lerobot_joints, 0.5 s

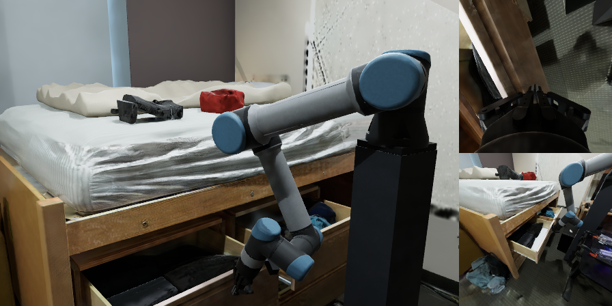R joints -151 20 96 -232 -97 125, 315 295 -504, 43 10 -90, -90 15 -42, 2. Camera -623 848 203, 85 -48 -22, -49 -87 0
{"j1.pos": -150.9, "j2.pos": 20.4, "j3.pos": 96.3, "j4.pos": -232.0, "j5.pos": -97.3, "j6.pos": 125.1, "grip.pos": 2}

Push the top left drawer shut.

{"j1.pos": -151.7, "j2.pos": 19.5, "j3.pos": 95.0, "j4.pos": -230.1, "j5.pos": -97.0, "j6.pos": 124.3, "grip.pos": 1}
